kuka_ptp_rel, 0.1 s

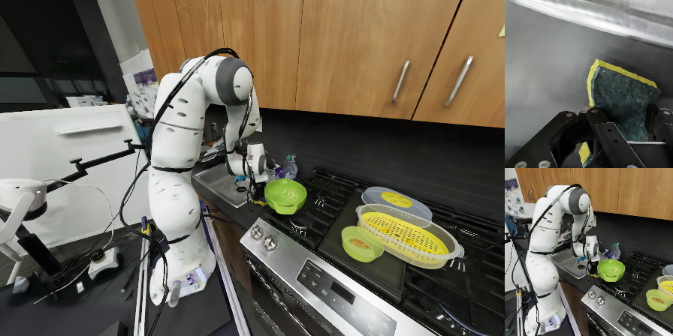R joints 5 20 20 -144 -30 160 112, 397 208 147, 1 -5 -100, 87 49 -2, 40. Camera 40 -426 753, 40 79 -47, 88 -47 -4

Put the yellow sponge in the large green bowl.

PTP_REL {A1 -0.20, A2 -0.37, A3 0.31, A4 -0.09, A5 0.39, A6 -0.23, A7 -0.26}
GRIP(0.1)
